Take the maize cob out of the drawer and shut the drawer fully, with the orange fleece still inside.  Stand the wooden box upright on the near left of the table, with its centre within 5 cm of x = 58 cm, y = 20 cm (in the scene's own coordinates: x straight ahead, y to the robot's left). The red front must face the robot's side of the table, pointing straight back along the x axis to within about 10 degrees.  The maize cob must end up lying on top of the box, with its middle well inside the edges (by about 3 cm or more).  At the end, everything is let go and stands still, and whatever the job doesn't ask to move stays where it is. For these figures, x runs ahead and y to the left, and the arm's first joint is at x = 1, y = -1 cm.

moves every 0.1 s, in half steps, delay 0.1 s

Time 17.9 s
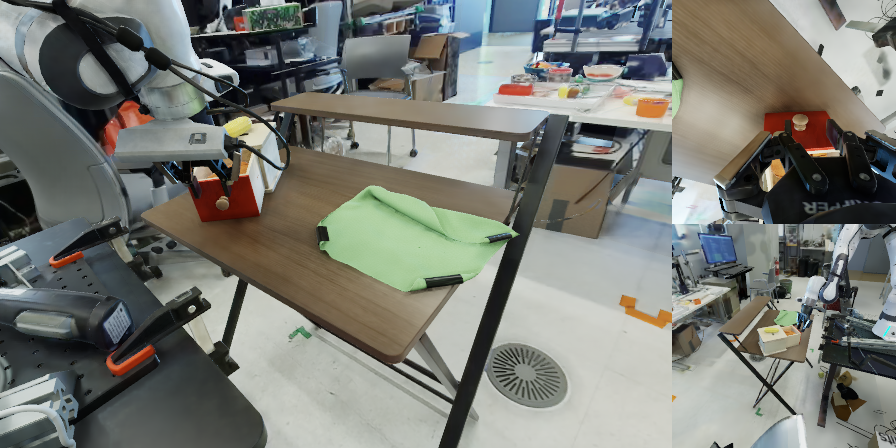C531 R441565398492595531400494495049e423416315

R507530523
R505520520
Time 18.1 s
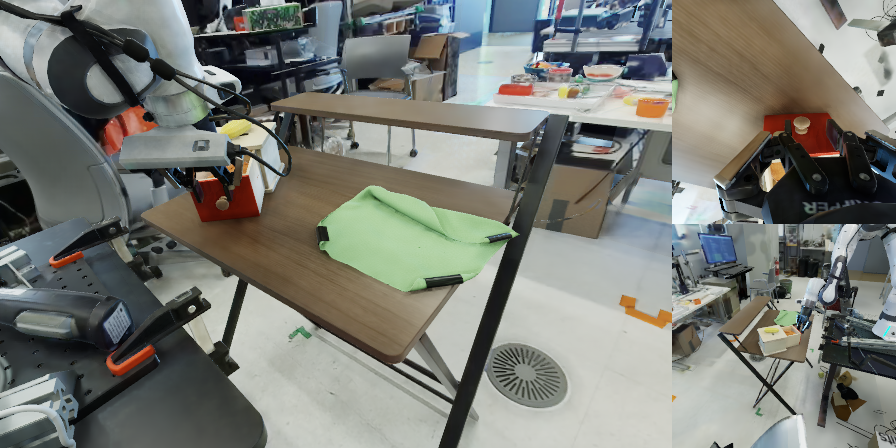C531 R441567399492595531400493495049e424417317

R505518520
R505516520
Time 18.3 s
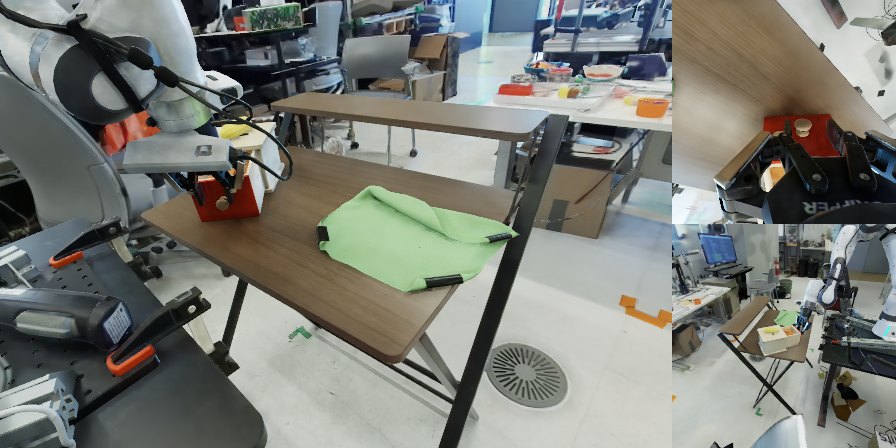C531 R441569399492595531400493495049e425419318

R505518520
R503520521
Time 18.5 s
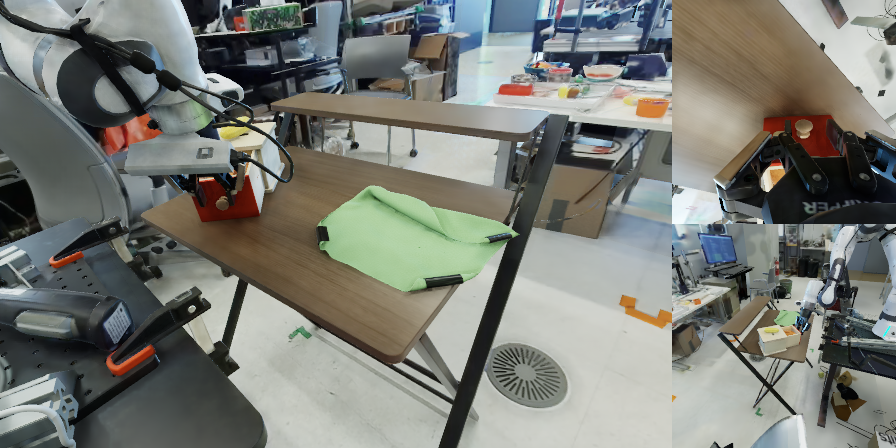C531 R441570400492595531400493495049e425420319

R502518519
R503514516
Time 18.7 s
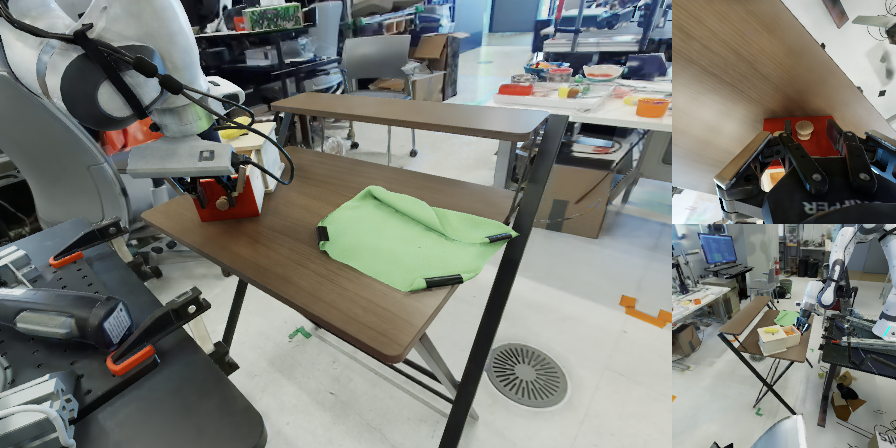C531 R441571400492595531400493495049e426421320

R505508515
R506504513
